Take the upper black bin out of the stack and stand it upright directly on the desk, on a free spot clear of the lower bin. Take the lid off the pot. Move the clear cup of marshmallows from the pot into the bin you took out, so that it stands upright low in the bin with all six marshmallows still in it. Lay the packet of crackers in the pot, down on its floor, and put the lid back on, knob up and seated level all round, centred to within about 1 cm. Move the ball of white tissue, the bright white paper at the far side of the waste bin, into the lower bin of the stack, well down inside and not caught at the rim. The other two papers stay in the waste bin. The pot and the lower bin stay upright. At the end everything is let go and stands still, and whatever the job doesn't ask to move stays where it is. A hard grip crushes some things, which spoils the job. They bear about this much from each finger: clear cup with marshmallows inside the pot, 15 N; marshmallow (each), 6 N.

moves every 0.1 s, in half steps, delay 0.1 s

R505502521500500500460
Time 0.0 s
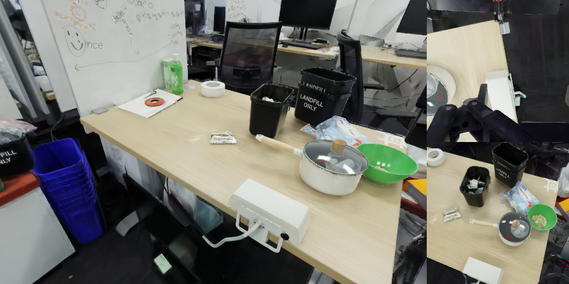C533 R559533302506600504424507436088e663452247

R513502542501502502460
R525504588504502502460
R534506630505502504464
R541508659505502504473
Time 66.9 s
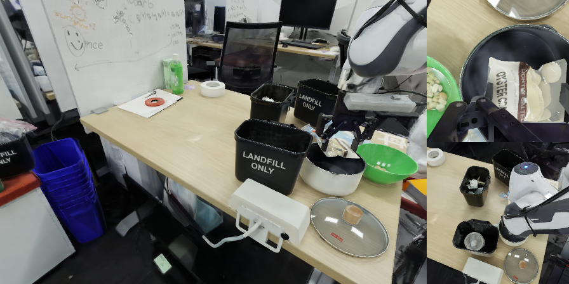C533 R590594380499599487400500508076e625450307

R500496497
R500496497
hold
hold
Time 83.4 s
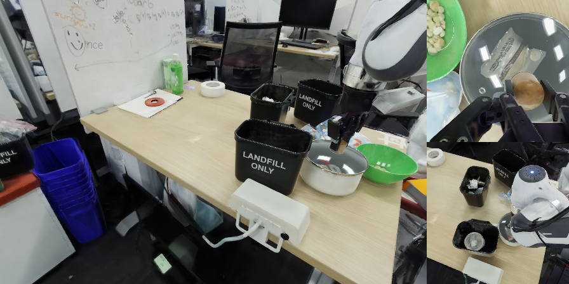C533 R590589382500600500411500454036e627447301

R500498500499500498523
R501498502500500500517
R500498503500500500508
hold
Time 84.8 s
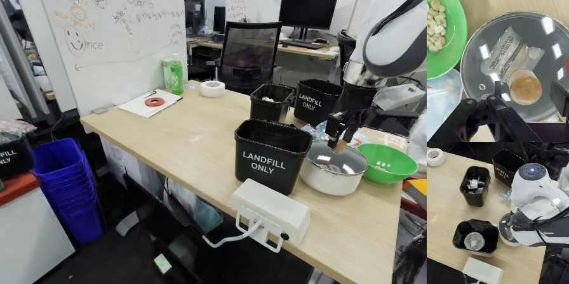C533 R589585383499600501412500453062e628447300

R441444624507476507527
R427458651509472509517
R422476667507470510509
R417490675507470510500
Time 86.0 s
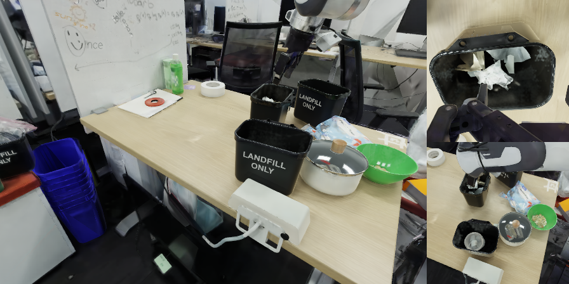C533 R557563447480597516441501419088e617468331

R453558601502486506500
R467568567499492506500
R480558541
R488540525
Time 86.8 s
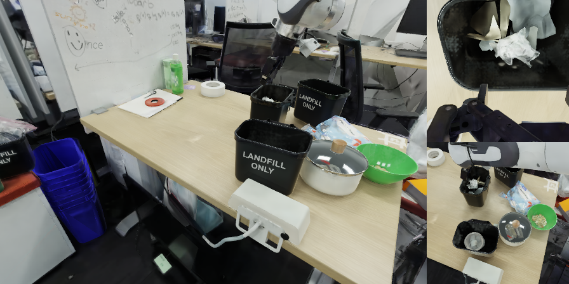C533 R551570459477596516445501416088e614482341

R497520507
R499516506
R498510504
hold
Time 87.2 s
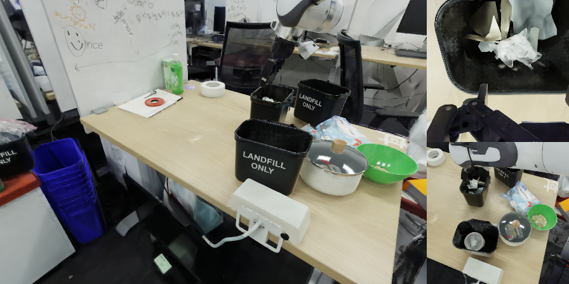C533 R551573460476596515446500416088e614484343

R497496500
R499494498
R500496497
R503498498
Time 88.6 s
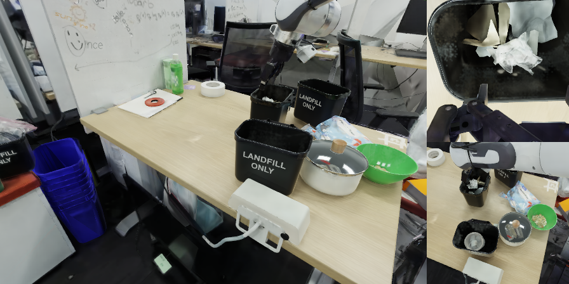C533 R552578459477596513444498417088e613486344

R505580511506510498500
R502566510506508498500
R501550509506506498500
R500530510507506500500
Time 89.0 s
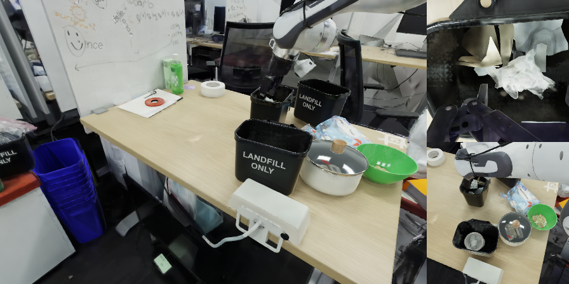C533 R552589459478597513442498419088e613490346

R500514510507506500500
R499506508507506500500
R499504508506506498500
R499504508504504499500
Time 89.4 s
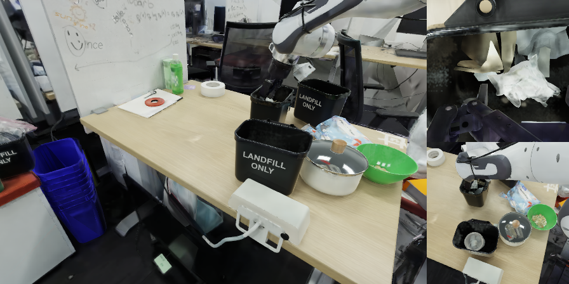C533 R552590459478596514442498419088e612491346

R499504508504504499500
R499504506504504499500
R501506504
R500504503
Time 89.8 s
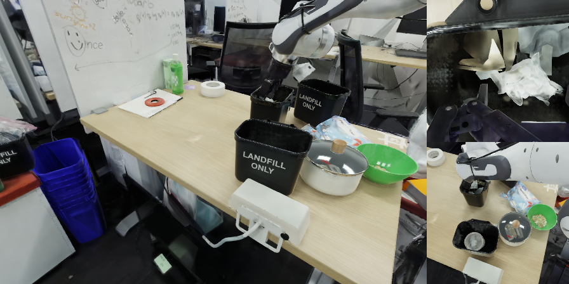C533 R552590460478596516440499420088e612491346

R500502500
hold
hold
R500500500500500500460
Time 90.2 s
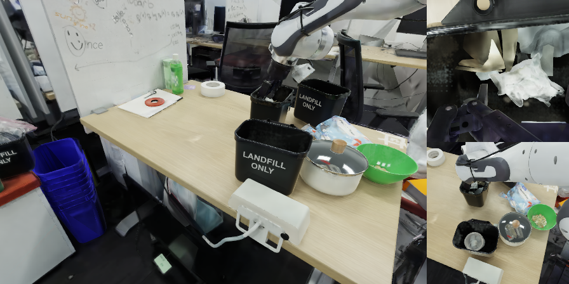C533 R552591460478596516440500420088e612491346

R500500500500500500460
R500500500500500500460
R500500500500500500460
R500500500500500500460
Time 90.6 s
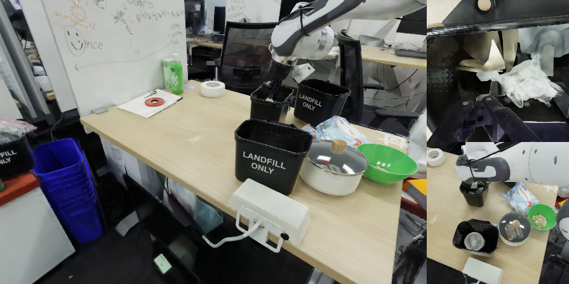C533 R552591460478596516440500420057e612491346

R500500500500500500460
R500502497500500500460
R502502499500500500460
R502502499500500500460
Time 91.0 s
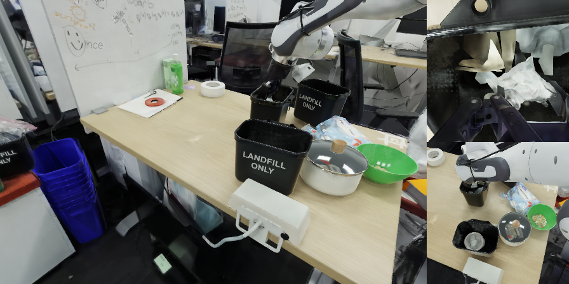C533 R552590461478596517440500420053e612490345

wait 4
R503478493
R505454489
R505412489
R505374489499500498460
R506346488497500500460
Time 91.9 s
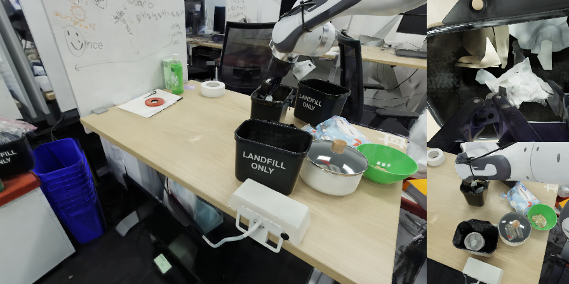C533 R552584461477596518440501420050e612487344

R509334484496498498460
R509334484495498496460
R511338488495500496490
R527356496495506496490
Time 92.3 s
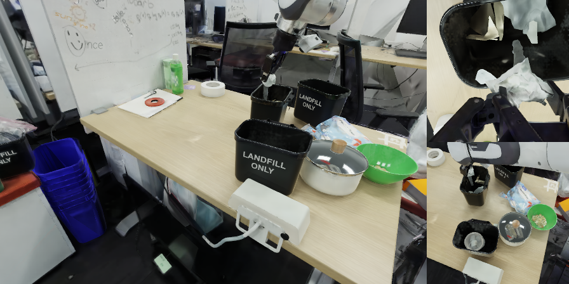C533 R552561460477596518440500420049e614479339

R542372505496512498490
R561408514496540498490
R574438519497568500490
R589466523497588502490
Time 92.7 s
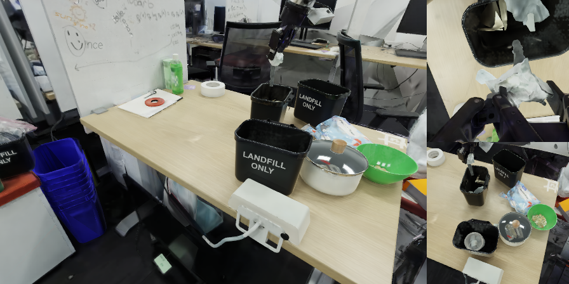C533 R558545462479595521427499431049e616474336

R601486522498598501490
R607494520500602500490
R613498519500602500490
R614496516501604502490
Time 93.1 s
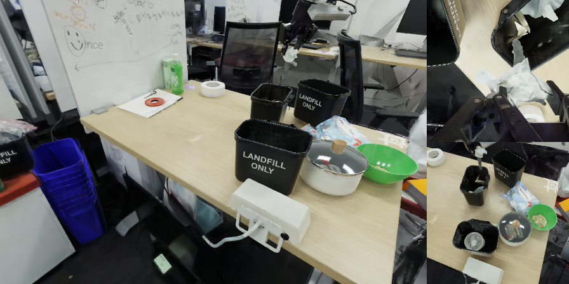C533 R574546467490596528403496476049e616472335

R614494516503604500490
R614494516503604500490
R611494515503604500490
R607496518503604500490
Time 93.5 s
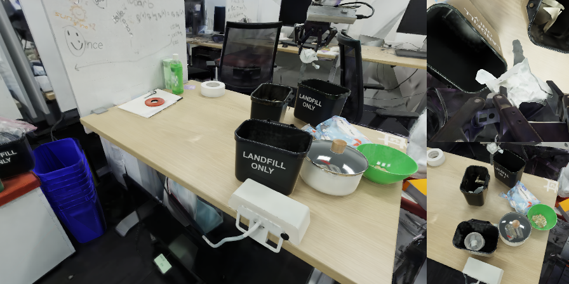C533 R592546471503595531405493530049e616471334

R607500518500604500490
R590502517499602498490
R570498520499598498490
R549496522498580497490
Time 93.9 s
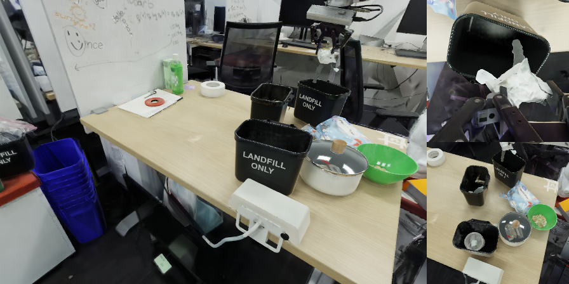C533 R608547472515596526434490574048e616474336

R538496522499562496490
R532498521499538496490
R534498520498520497490
R523498516496510498490
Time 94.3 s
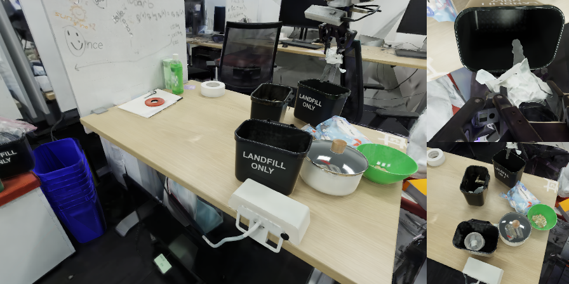C533 R615548474522595522454490588048e615478340

R512494511494504499490
R502494506
R492494503
R490494502
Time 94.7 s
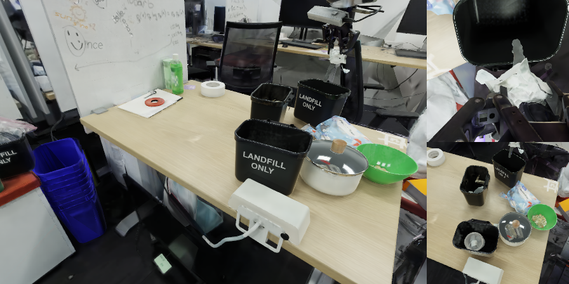C533 R618548475523595522456490589048e616480341

R490494500
R491492504
R491490509
R491486509
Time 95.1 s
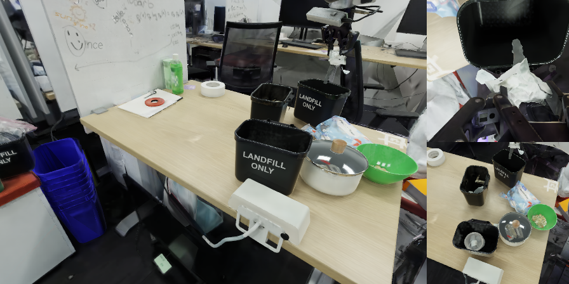C533 R617548474523595519456493590048e616482342

R495488506
R495492503
R497496500
hold
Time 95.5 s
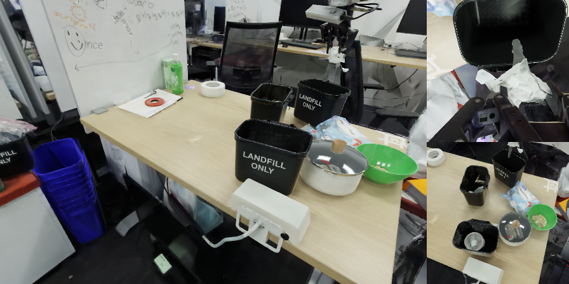C533 R616547476523595519456492590048e616483343

hold
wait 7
R497526500503502500490
R491552501503504500490
R491592501506504501490
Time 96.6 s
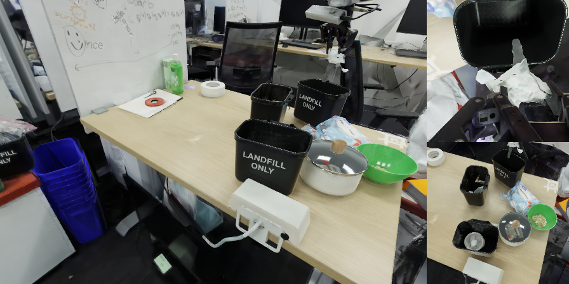C533 R616549475523596519456493590047e616483343

R492620506506504501490
R493640505506504498490
R495644503504502499490
R496628505507502500490
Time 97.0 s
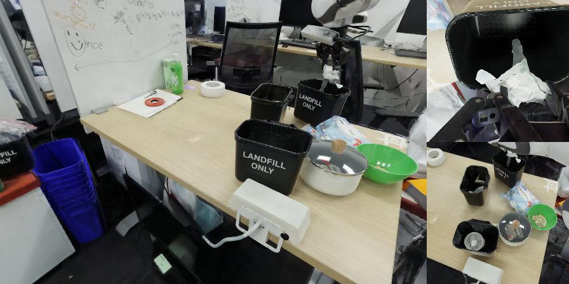C533 R616568475523596518457493590047e615486344

R495608506507502500490
R495584506506502501490
R495568506506502501490
R494552509506502501490
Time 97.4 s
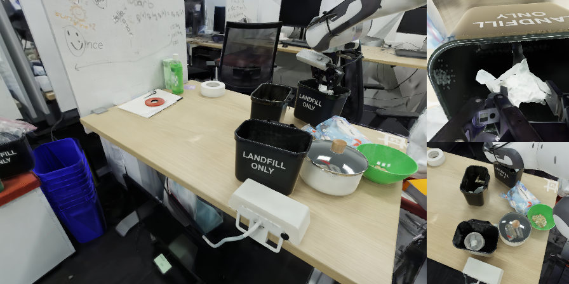C533 R616584474523596518457494590047e613491346

R495544511507502503490
R495528511507502503490
R497514510507502503490
R497510510507502503540
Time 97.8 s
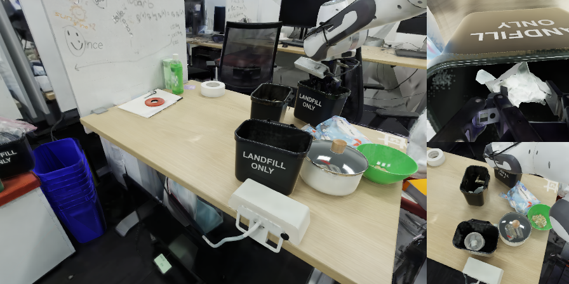C533 R616588474523596518457494590047e613494347

R497510510507502503540
R497510510507502503540
R497508510506502501534
R497504507506502501525
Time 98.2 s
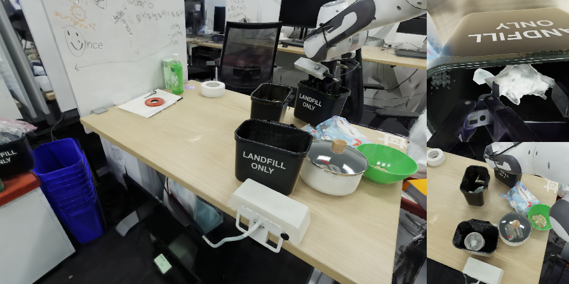C533 R615590475523595520457492590072e613494347

R498500504503502500516
R498498501503502500507
R497496500
hold
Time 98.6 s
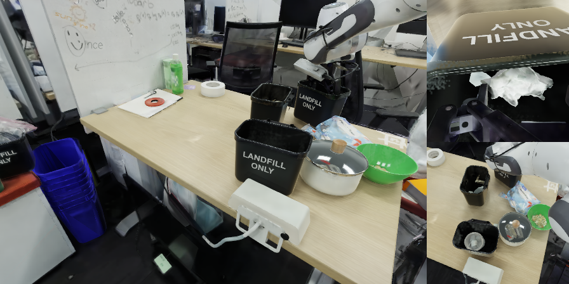C533 R615590476522595521458490590088e612494348

R500498497
R500498497
R500498497
R503496498
R503496498
R503496498
R503496498
R502496499
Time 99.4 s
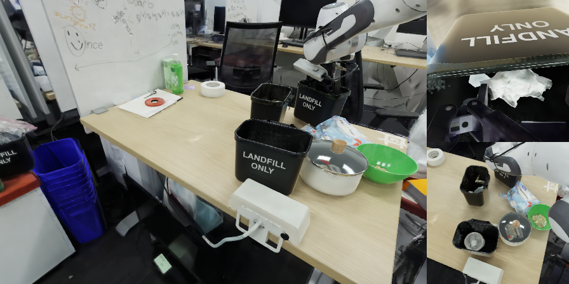C533 R615590476523595521458490590088e612494347

hold
hold
R495480493
R490464490
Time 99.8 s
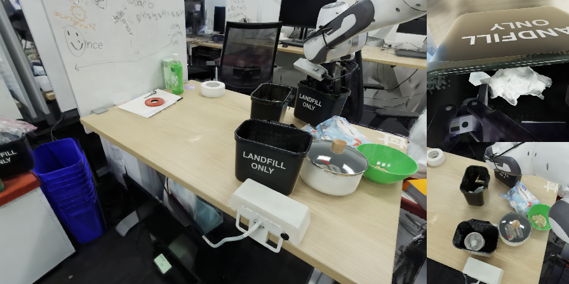C533 R615589476523595521458490590088e612493347

R484434484
R482410478
R486394476
R491386472493500497500
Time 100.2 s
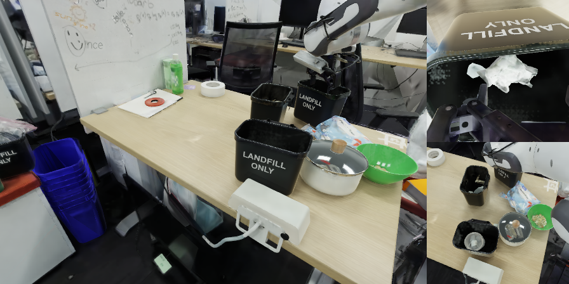C533 R612579476522595524458487590088e612488344

R497396475493500497500
R503408481492500496500
R510434486494498495500
R511454492494498495500
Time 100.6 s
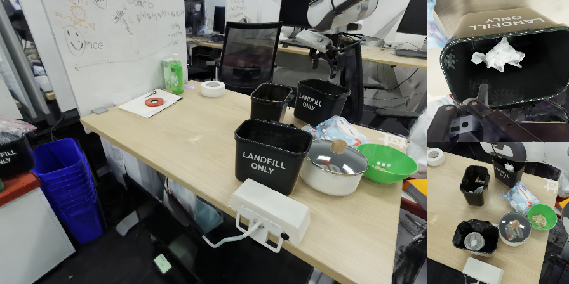C533 R610564473520595523459487590088e612482341

R511474495494496492500
R510488498494496492500
R509494499494496492500
R510496500494496492500
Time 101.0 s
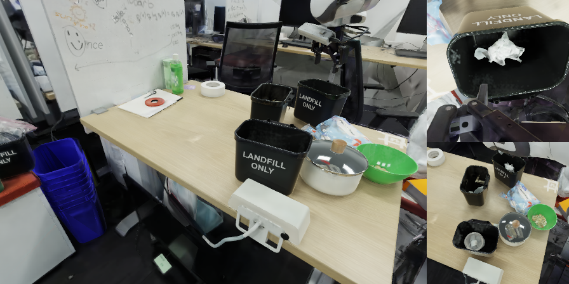C533 R611561472520595522460487591088e613480340

R510496500495496493500
R508496501497496492500
R507496503498496494500
R503496505
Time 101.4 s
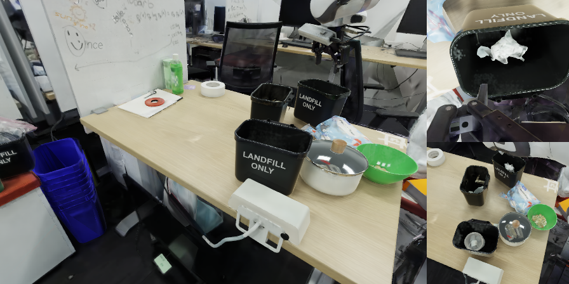C533 R612561472522595521459489590088e613480340

R501498504
R499500506
R499504506
R499506506
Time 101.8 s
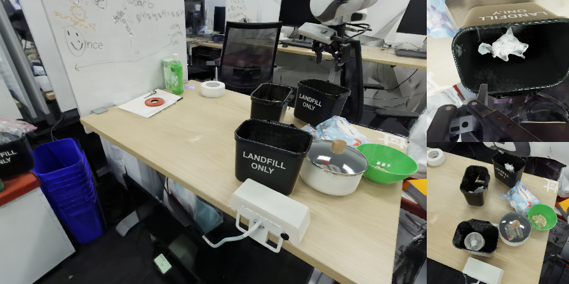C533 R612560472523595521458490590088e613480340

R501506504
R501504504
R501502504
hold
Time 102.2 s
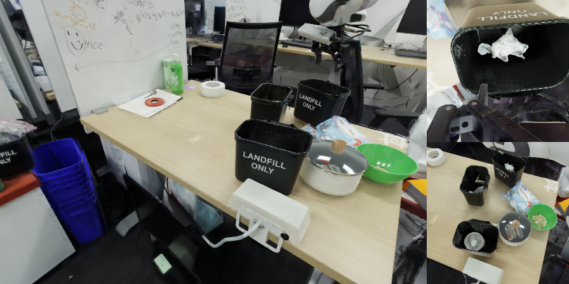C533 R612561472523595521458490590088e613481340

hold
hold
hold
hold
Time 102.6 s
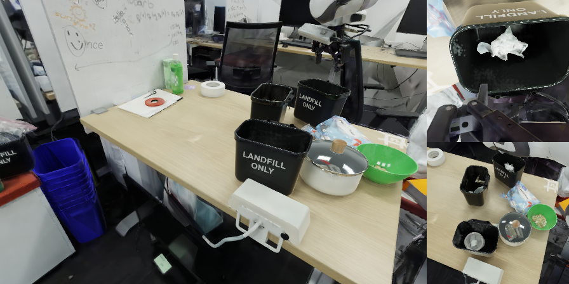C533 R612560473523595521458490590088e613481340

hold
hold
hold
hold
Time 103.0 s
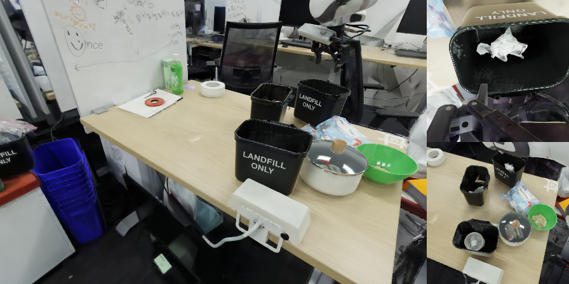C533 R612560473523595521458490590088e613481340

hold
hold
hold
hold
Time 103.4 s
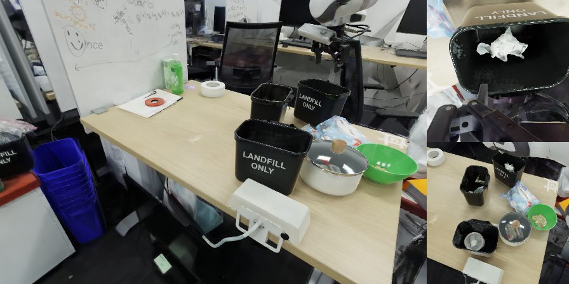C533 R612560473523595521458490590088e613481340

hold
hold
hold
hold
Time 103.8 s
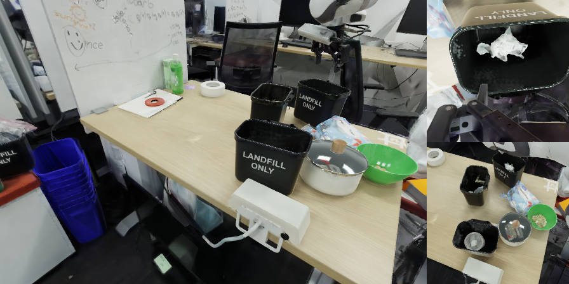C533 R612560473523595521458490590088e613481340

done
